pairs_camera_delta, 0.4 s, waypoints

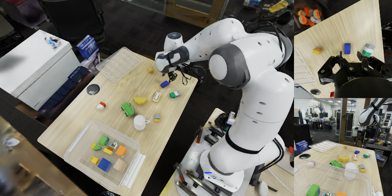R 136 -135 1075, 0 50 86, 60 69 -41, 63. Camera 939, 0 -51 -86

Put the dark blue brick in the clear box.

position x=-7 y=+29 z=+57 rotation rx=-0.1 ry=+0.0 rz=+0.0 grip=+1
